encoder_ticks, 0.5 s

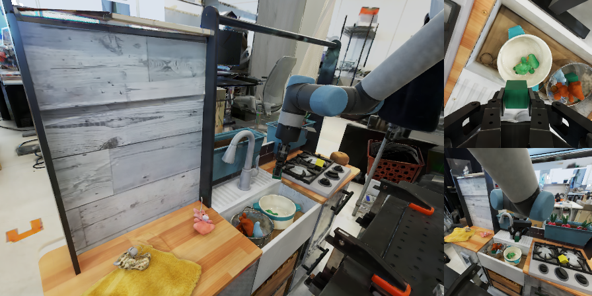R joints -204 -37 87 -134 -83 124, 678 -120 83, -4 14 -99, -52 84 14, 27. Camera 327 458 429, 68 -61 -40, -64 -77 9
-270,1624,3035,523,1099,3463,27

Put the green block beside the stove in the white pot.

-276,1614,3034,563,1102,3432,0
